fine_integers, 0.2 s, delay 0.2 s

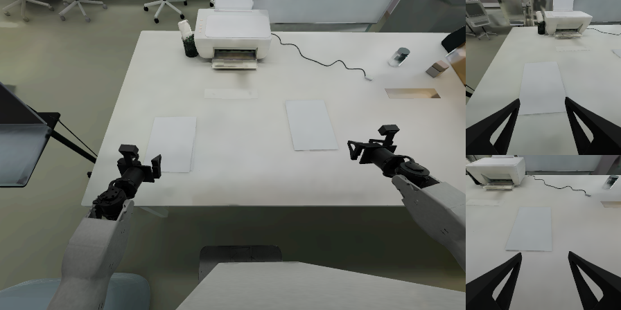R 512 -423 183, 84 5 -53, 5 -100 -2, 79. L 459 350 181, 88 -8 -47, -9 -100 0, 79. Base. Head 0 63. Camera 164 60 787, 45 -1 -89, -1 -100 1
51165,-42263,18295,-27168,-616,-14965,7902,45856,34976,18122,26531,-1111,15895,7900,0,0,0,6,11029

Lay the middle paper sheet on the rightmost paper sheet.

47623,-45852,19283,-26553,-1064,-15869,8049,45856,34977,18119,26541,-1113,15895,8002,0,0,-2,0,11029
